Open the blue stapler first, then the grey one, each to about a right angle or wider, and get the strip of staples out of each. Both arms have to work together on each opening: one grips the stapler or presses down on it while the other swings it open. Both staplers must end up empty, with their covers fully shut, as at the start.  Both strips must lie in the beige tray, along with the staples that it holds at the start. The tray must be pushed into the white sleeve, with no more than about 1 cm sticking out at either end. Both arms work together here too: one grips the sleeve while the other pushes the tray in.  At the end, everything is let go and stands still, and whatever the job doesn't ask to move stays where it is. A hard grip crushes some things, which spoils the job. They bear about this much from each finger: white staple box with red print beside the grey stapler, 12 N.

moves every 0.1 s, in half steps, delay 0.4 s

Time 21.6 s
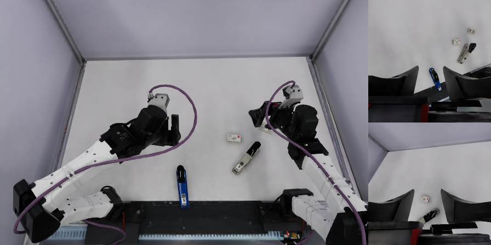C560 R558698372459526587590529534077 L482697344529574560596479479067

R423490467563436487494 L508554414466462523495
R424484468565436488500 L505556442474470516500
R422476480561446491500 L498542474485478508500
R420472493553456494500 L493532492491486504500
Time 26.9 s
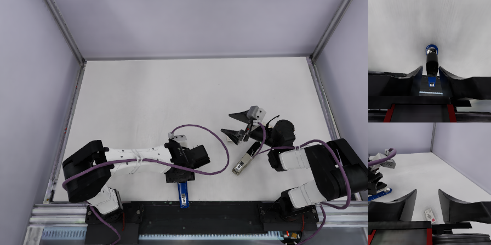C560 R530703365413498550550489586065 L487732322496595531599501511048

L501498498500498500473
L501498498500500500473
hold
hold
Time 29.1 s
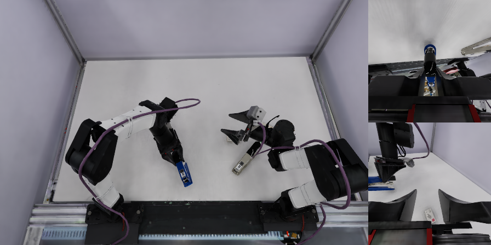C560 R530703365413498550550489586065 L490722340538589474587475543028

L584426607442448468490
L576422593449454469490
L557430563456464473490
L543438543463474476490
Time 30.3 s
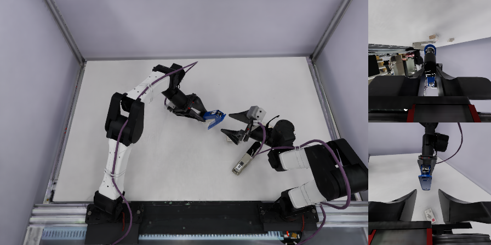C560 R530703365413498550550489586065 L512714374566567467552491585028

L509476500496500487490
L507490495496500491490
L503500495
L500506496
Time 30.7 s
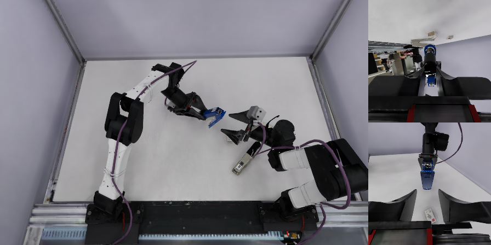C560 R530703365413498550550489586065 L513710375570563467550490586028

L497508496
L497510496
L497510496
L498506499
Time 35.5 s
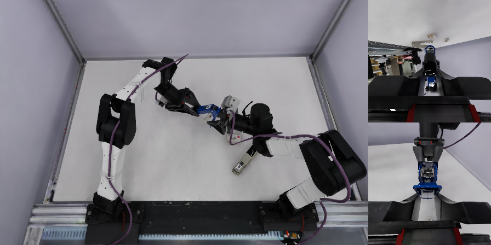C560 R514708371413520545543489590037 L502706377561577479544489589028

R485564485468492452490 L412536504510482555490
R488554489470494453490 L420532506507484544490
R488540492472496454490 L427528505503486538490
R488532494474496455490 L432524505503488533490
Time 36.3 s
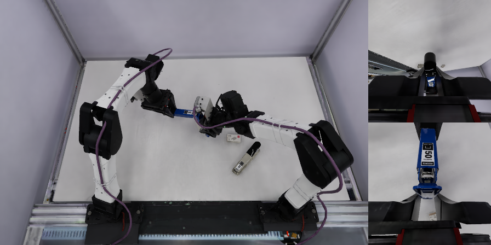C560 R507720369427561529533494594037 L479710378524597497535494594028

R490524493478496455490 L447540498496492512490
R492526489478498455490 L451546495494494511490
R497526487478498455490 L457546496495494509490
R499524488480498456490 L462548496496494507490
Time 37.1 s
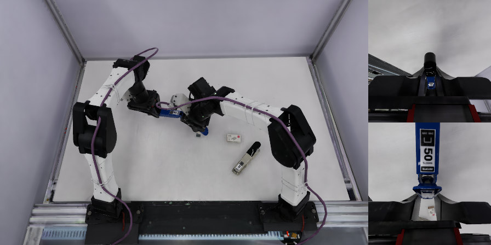C560 R501723371457589514526498596037 L464715381514599498528498596028

R510516485492500489490 L491524491497498505490
R507516486491500491490 L491522491497498505490
R507516486491500491490 L491522491497498505490
R507514486493500492490 L491522491496498507490
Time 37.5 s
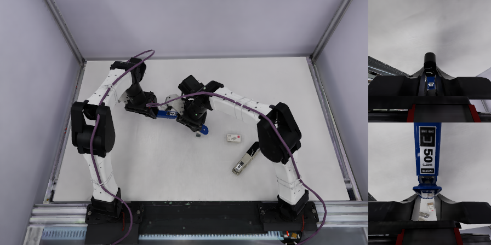C560 R501723371466593511526498597037 L462717381513599498527498596028

R506512488494500495490 L491518491497500505490
R506506492 L493510496
R505504496 L494506499
R504502497 L494504499
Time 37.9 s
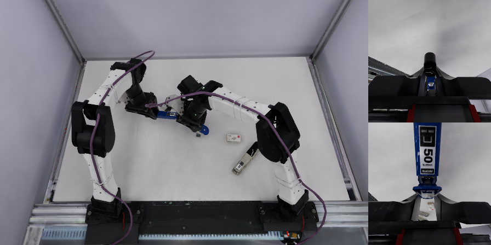C560 R501724370468594509525499597037 L462718380513599497527499596028

R504502497 L496502500
R504502497 L496502500
R505500498 L495502502
R505500498 L495500502
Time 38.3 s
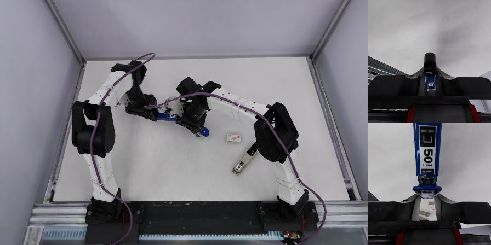C560 R501725370469595508525500597037 L462719380513599496527500596028

R503500499 L495500502
R504500497 L495500502
L495500502
L495500502
L495500502
L495500502
L495500502
L496500500
L497500501
L497500501
L496502503
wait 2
R504498500503502508490 L504494500
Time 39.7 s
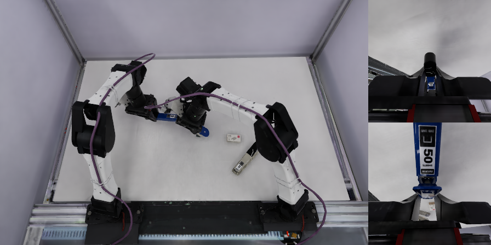C560 R501725370469595508525500597037 L462719379513599496527500596028

R507496499505502516490 L511488501
R514490494512504533490 L530474498502504501490
R522476496518506548490 L550458499505504496490
R525466504523506559490 L563448504507506495490
R519460512526506567490 L563448508508504493490
R511462514529504571490 L565460504506504483490
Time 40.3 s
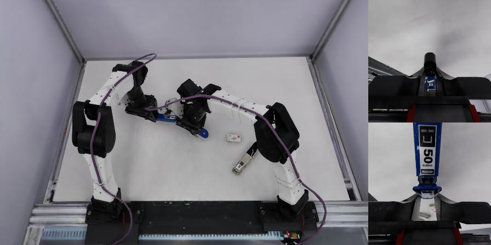C560 R501727368465593509526501596037 L462720378510599495528502596028

R508468511528502573490 L568476499499504475490
R509464509528502573490 L574488496496504464490
R510460512530504572490 L582488497495506457490
R511444522530508567490 L592488505492510446490
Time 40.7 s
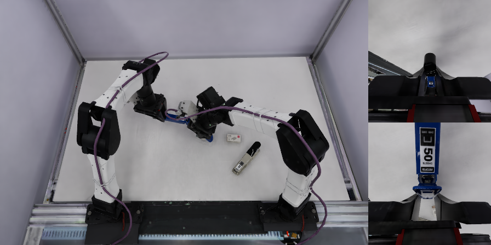C560 R507726366444580521531497595037 L473713376510599496533500594028

R513432527530510565490 L600488511486514436490
R515416537530512560490 L609486516480516429490
R517402545531512561490 L620480521480520422490
R516388551539512560490 L625468520477520418490
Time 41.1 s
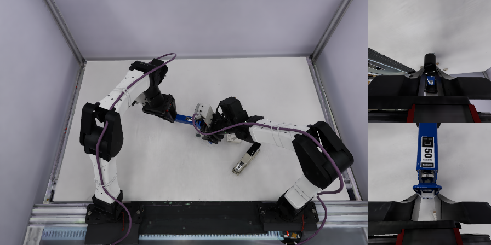C560 R511725364424558531534494594037 L483711373522597493536498593028

R514376552542512562490 L629460512476520416490
R510378546542512558490 L623458502477520418490
R505382539541508555490 L615460492475518422490
R499394533536506548490 L594462492478514434490
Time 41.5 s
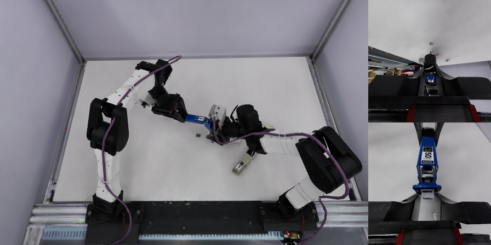C560 R516722366417540539540495591037 L494713375542589482542498591028

R495404531533506542490 L582466493482510443490
R492414525528504533490 L567468492486508452490
R491420522526502529490 L558468492489506460490
R492426520524502524490 L553470494490506463490
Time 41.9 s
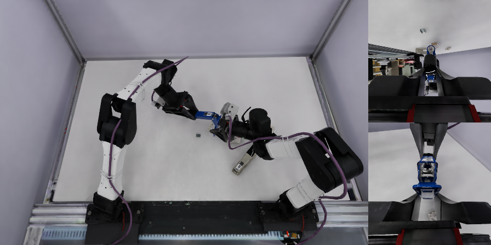C560 R519717369414522546546493588037 L504712376559576472548495588028

R494432520522500523490 L550474494491504466490
R495436518519500519490 L548476493491504469490
R495442518520500517490 L546480494491504469490
R494448515519500515490 L541480494492506471490
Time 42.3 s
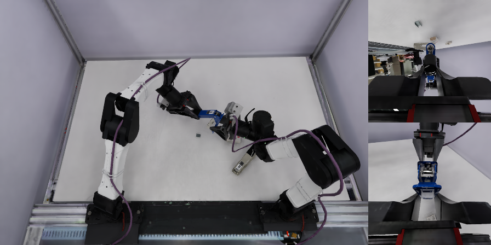C560 R518714370414515548548493588037 L507711376564571470548494587028

R494452512519500512490 L534480495493506474490
R493456510518500509490 L523478494497504480490
R492462507517498506490 L515478492498504486490
R494468503513498505490 L508480493499502488490
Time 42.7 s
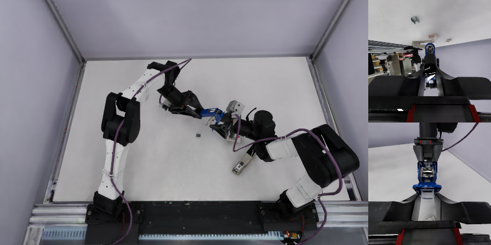C560 R519711371414511549549494587037 L510711376567567468548493588028

R493478501511496501490 L504486493499502493490
R494486499509496500490 L499490493
R496490500505498498490 L497494494
R497492501 L497496494
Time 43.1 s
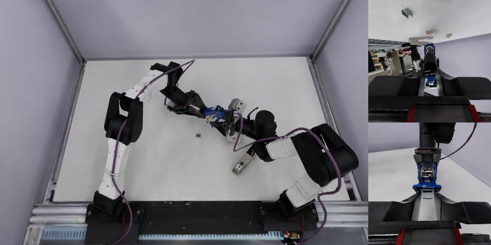C560 R519708373414505551551492586037 L513710376572561467548491587028

R497494501 L496498495
R499494502 L496498495
R499496502 L496498495
L496500495
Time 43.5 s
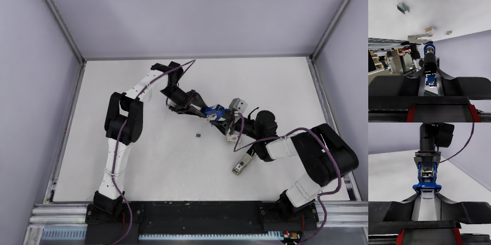C560 R519707373414504551551491586037 L513709376573560466548490587028

L495500497
L495500497
L495500497
L496500495
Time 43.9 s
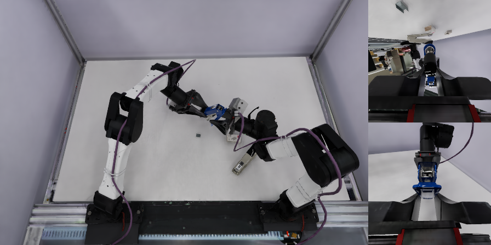C560 R519706373414504551551490586037 L514709376574559466548489587028

L496500495
L495502497
L495502497
L496502498
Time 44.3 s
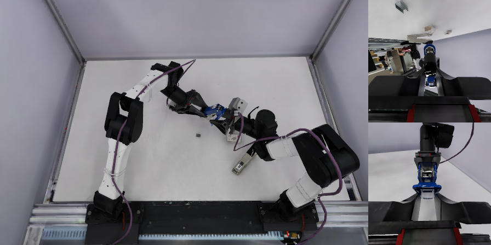C560 R519706373414504551550490586037 L514709376574559467548489587028

L496502498
L496502498
R502502501499502502522 L496502498
R502502501499502502522
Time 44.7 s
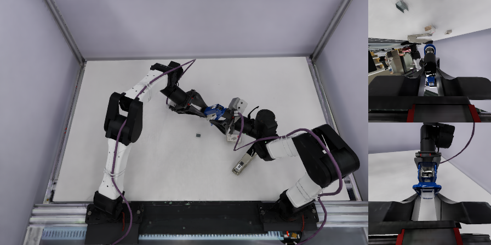C560 R518706373414504550550489586037 L513708376573559467549488587028

R502502501499502502521
R504510497 L502492505495496497490
R505516496494502499500 L504488509496494495490
R505516496494502499500 L504488509496494495490
R503516495 L504488509496494495490
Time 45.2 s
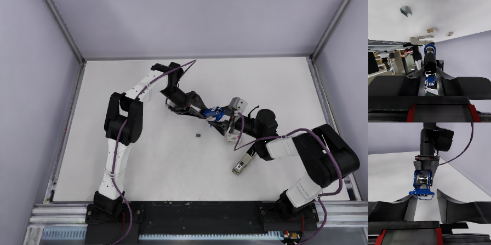C560 R518704373413502550549487586058 L512710374570562466551489585028

R519518485495500497500 L504488509496496495490
R534518477493500496500 L505488507498496495490
R556518461493500496500 L505488507498498495490
R571510454 L506490505498498495490
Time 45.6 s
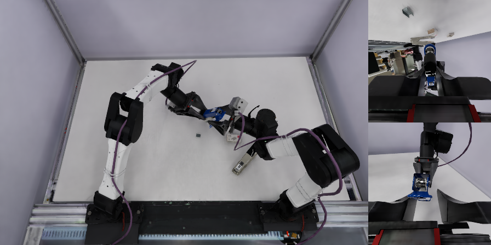C560 R518704373413501550549487586058 L513710374570562466551490585028

R562514458495498497500 L495496488505506496490
R545520465492496498500 L484504469513512497490
R516528474487492491500 L460520425526528502490
R499536479482490486500 L438532385536542505490
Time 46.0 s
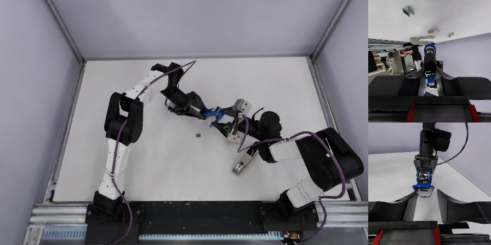C560 R524703370414501551551487585058 L513710374571562466550491586028

R481540484477490475500 L423536366549552510490
R469544491474488464500 L420538362558560514490
R456552498467486451491 L419546364563562517490
R452564498461486441491 L417556365564564520490
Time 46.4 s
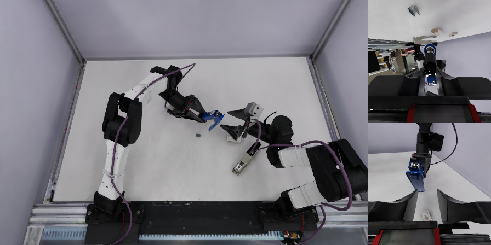C560 R529703367414502552551487585058 L509711366569562462555489583028

R458584494454490431489 L412574369564562524490
R463598488451490425495 L411586375565560527490
R469612482446490421492 L428586409565550536490
R473612477445490420495 L445580445568540542490
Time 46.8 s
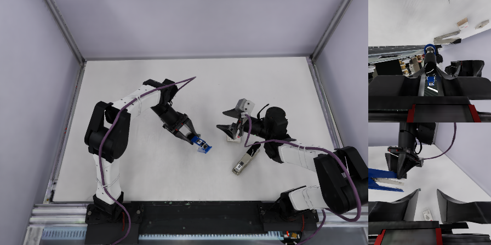C560 R522702369413517545543485589050 L499712344557573462574474561028

R479604471448490422494 L467568485570526547490
R484594469452488423500 L477564510571514550490
R491598469459490436500 L480558521566504550490
R498602470465490446500 L477556527562496550490
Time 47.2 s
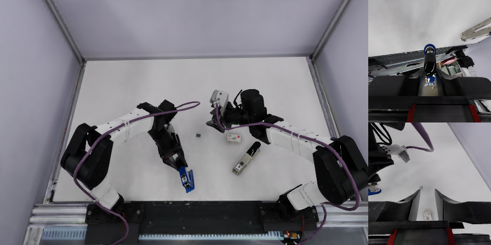C560 R512709372421549536535489593041 L489719323540587470590470532028

R510594467473494461500 L476552528559494546490
R513576471481494472500 L475548530560492545490
R512544477488496485500 L476542533558494541490
R508522484491496491500 L475538535557494538490
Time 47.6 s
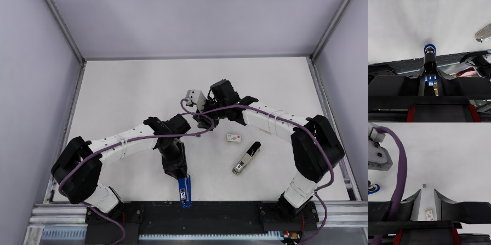C560 R505719372436573523529495596039 L490723319523597491597479514028

R506518485493494492500 L476534537551494533490
R506518483492494494500 L474532541543492529490
R506518485492494494500 L473534540534492526490
R506518483490494493500 L473538540528494524490
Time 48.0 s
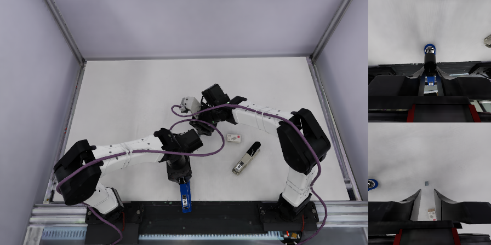C560 R506726370443580519529497596039 L490726318510599510599489510028

R504516484492494494500 L474542536523496521490
R503512486493496496500 L474546534521498520490
R500504491 L475550532520498517490
R497498496 L475552532520498517490
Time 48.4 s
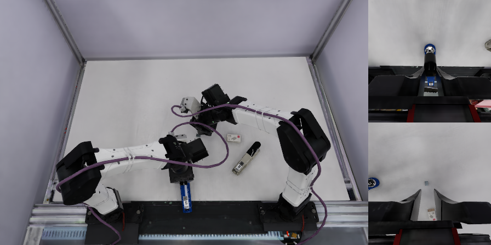C560 R507727370444581519528497596039 L490727318504598519599493511028

R496496498 L475546532520500517490
R496496500 L476538533520500517490
R496496500 L476532533520500517490
R497496501 L475530532520500517490
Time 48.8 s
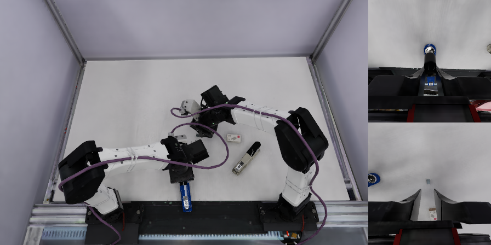C560 R508729368446583516527499596039 L490729319504598520599494512028

L475530532519500519490
L474530529519500519490
L476526528519500516490
L476518526517500515490
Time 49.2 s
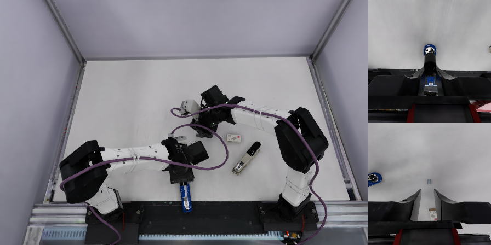C560 R507728368445582515526500596039 L490731319504598520599494512028

L480510521514500512490
L480506521514500512490
L481506519514500512490
L482506518512498511490
